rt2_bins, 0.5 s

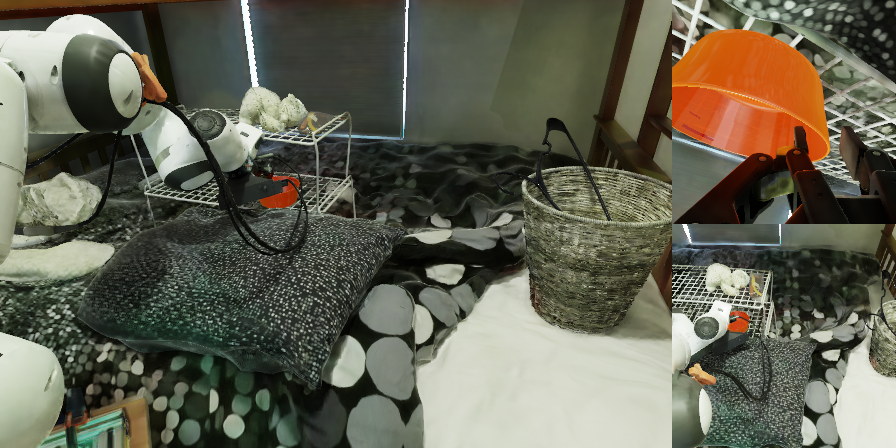R 441 687 173, 34 63 -70, -94 27 -21, 30. Camera 240 -366 617, 33 82 -47, 92 -40 -5

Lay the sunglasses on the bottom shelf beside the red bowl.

0 113 100 160 128 128 128 169
